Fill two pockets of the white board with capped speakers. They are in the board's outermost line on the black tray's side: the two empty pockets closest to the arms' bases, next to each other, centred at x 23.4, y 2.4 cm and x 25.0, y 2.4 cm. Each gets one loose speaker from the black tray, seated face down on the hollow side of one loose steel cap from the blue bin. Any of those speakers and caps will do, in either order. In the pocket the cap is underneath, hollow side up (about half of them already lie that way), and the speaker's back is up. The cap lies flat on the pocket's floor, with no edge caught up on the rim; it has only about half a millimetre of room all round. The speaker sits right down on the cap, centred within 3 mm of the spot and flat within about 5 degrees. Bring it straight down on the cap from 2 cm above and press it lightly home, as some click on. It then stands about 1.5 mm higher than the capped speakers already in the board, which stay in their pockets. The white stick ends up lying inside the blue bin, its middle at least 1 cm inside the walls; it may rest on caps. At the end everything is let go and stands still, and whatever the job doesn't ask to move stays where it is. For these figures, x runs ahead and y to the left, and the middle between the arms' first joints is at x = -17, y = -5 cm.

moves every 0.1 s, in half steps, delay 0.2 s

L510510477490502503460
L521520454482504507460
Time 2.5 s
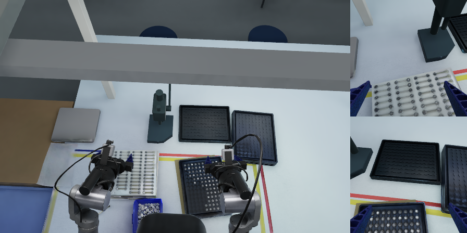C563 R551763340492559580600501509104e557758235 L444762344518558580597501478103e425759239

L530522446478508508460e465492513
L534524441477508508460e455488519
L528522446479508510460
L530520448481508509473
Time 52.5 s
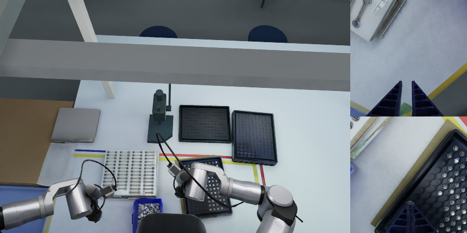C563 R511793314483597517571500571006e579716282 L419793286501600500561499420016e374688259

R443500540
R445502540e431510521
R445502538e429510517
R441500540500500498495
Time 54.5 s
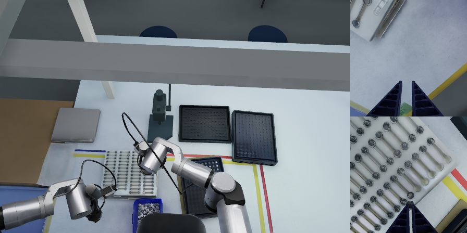C563 R477796337484597517570499571006e538715291 L419793286501600500561499420016e374688259

hold
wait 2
R498512500
R498520500
R502522500
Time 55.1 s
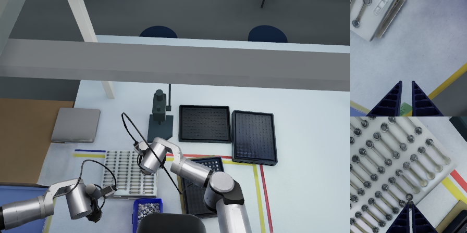C563 R477797336484597517570499571006e538714291 L419793286501600500561499420016e374688259

R502516500
R502514500
R502510500
R502510500
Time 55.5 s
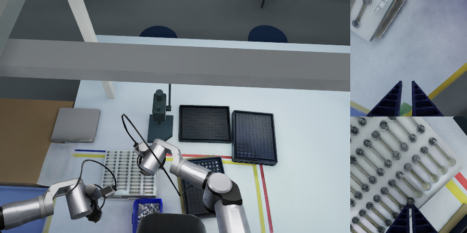C563 R477800336484597517570499571006e536716291 L419793286501600500561499420016e374688259

R500512500e492494501
R502510500e494492502
R502506500
R502506500
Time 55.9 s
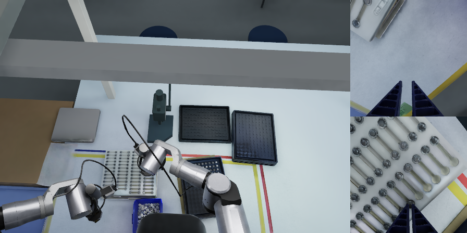C563 R477802336484597517570499571006e536716291 L419793286501600500561499420016e374688259

R502504500
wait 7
R500502500
R500500500
R502500500498500498514
R502500500500500500506
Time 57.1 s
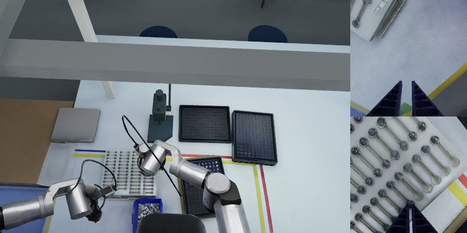C563 R477802336484597517570499571006e536715291 L419793286501600500561499420016e374688259

hold
hold
hold
hold
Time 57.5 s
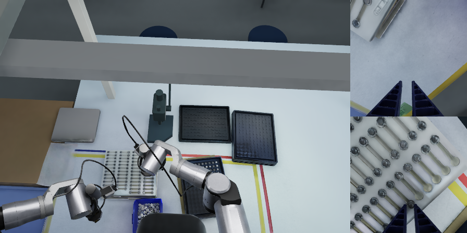C563 R477803336484597517570499571012e536715291 L419793286501600500561499420016e374688259

hold
R500494500
R500492500
R498476500
R498460500
R523450492
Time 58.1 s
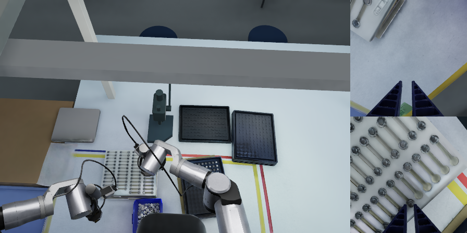C563 R477801336485597517570499571012e538714291 L419793286501600500561499420016e374688259

R549450480
R556466476
R542482475
R537490479
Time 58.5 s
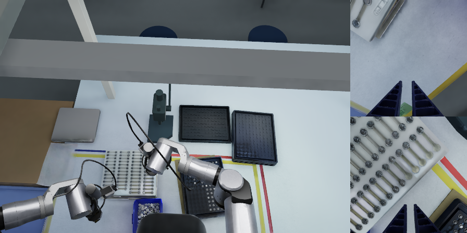C563 R485792334485597517571499571012e548711293 L419793286501600500561499420016e374688259

R527490484
R521494488
R517496491
R516496493
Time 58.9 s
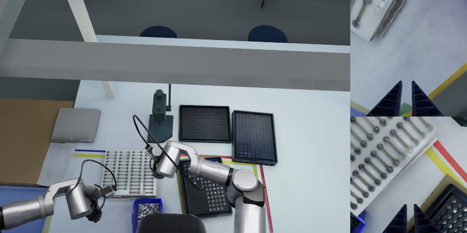C563 R491790331485597517570499571012e556710293 L419793286501600500561499420016e374688259

R512494493
R512496493
R512496495
R512496495
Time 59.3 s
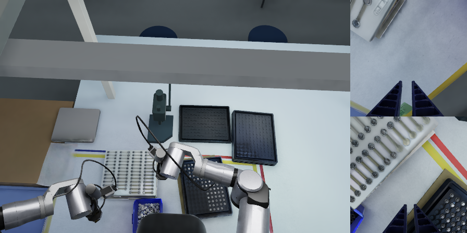C563 R495789329485597517570499571012e560710292 L419793286501600500561499420016e374688259

R510496495
R506498496
R502498498
hold
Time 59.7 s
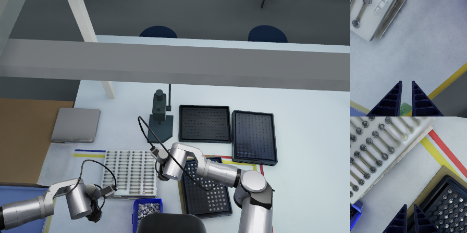C563 R496789328485597517570499571012e562710292 L419793286501600500561499420016e374688259

hold
hold
hold
hold
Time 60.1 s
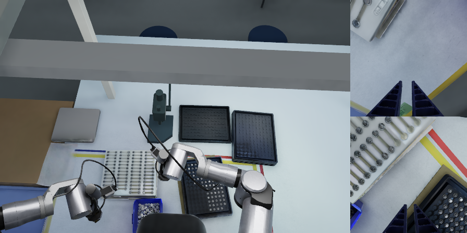C563 R497789328484597517570499571012e562709292 L419793286501600500561499420016e374688259

hold
hold
hold
hold
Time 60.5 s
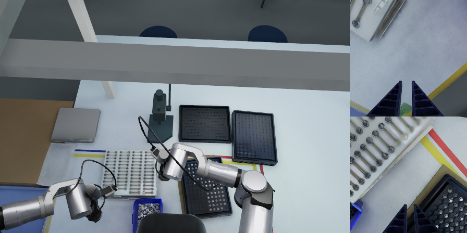C563 R497789328484597517570499571012e562709292 L419793286501600500561499420016e374688259

hold
hold
hold
hold
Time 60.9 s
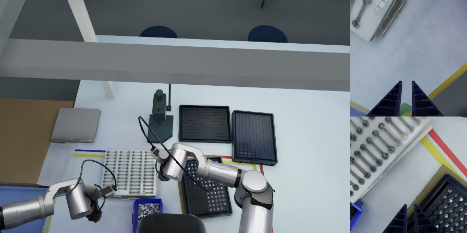C563 R497789328484597517570499571012e562709292 L419793286501600500561499420016e374688259

done
